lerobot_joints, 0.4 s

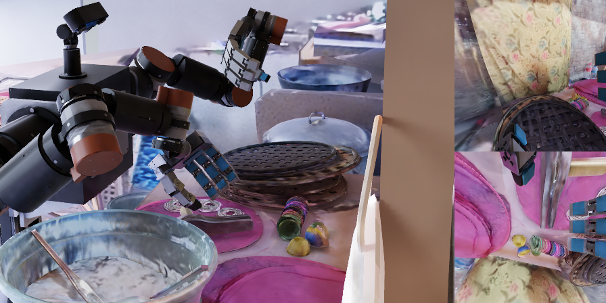R joints -140 -86 -33 88 -140 -32 42, 362 -44 133, 61 -11 -78, -28 -96 -8, 81, tips -100 -51 144, -126 -150 145, -99 -167 142, -69 -181 139. L joints -144 -47 -124 87 -131 -127 -91, 376 485 332, 94 1 -35, 13 -94 32, 144, tips -105 36 147, -157 205 127, -127 221 126, -95 235 127. Camera 894 -1679 825, -27 91 -32, 96 28 0
{"right_j1.pos": -140.1, "right_j2.pos": -86.0, "right_j3.pos": -33.3, "right_j4.pos": 87.8, "right_j5.pos": -140.4, "right_j6.pos": -32.0, "right_j7.pos": 41.8, "right_grip.pos": 57, "right_thumb_x.pos": -100.4, "right_thumb_y.pos": -51.3, "right_thumb_z.pos": 143.9, "right_index_x.pos": -126.2, "right_index_y.pos": -150.1, "right_index_z.pos": 145.0, "right_middle_x.pos": -98.7, "right_middle_y.pos": -167.1, "right_middle_z.pos": 142.1, "right_ring_x.pos": -69.5, "right_ring_y.pos": -181.1, "right_ring_z.pos": 139.3, "left_j1.pos": -143.7, "left_j2.pos": -47.2, "left_j3.pos": -124.1, "left_j4.pos": 87.4, "left_j5.pos": -130.9, "left_j6.pos": -127.2, "left_j7.pos": -91.3, "left_grip.pos": 100, "left_thumb_x.pos": -104.5, "left_thumb_y.pos": 35.5, "left_thumb_z.pos": 147.2, "left_index_x.pos": -157.0, "left_index_y.pos": 204.7, "left_index_z.pos": 126.8, "left_middle_x.pos": -126.7, "left_middle_y.pos": 221.4, "left_middle_z.pos": 126.2, "left_ring_x.pos": -94.7, "left_ring_y.pos": 234.6, "left_ring_z.pos": 126.8}

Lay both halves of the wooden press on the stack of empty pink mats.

{"right_j1.pos": -143.5, "right_j2.pos": -89.3, "right_j3.pos": -34.5, "right_j4.pos": 81.7, "right_j5.pos": -143.8, "right_j6.pos": -41.7, "right_j7.pos": 43.2, "right_grip.pos": 58, "right_thumb_x.pos": -100.7, "right_thumb_y.pos": -50.9, "right_thumb_z.pos": 144.0, "right_index_x.pos": -125.8, "right_index_y.pos": -149.6, "right_index_z.pos": 145.0, "right_middle_x.pos": -98.3, "right_middle_y.pos": -166.4, "right_middle_z.pos": 142.1, "right_ring_x.pos": -69.1, "right_ring_y.pos": -180.4, "right_ring_z.pos": 139.2, "left_j1.pos": -143.7, "left_j2.pos": -47.2, "left_j3.pos": -124.1, "left_j4.pos": 87.4, "left_j5.pos": -130.9, "left_j6.pos": -127.2, "left_j7.pos": -91.3, "left_grip.pos": 100, "left_thumb_x.pos": -104.5, "left_thumb_y.pos": 35.5, "left_thumb_z.pos": 147.2, "left_index_x.pos": -157.0, "left_index_y.pos": 204.7, "left_index_z.pos": 126.8, "left_middle_x.pos": -126.7, "left_middle_y.pos": 221.4, "left_middle_z.pos": 126.2, "left_ring_x.pos": -94.7, "left_ring_y.pos": 234.6, "left_ring_z.pos": 126.8}
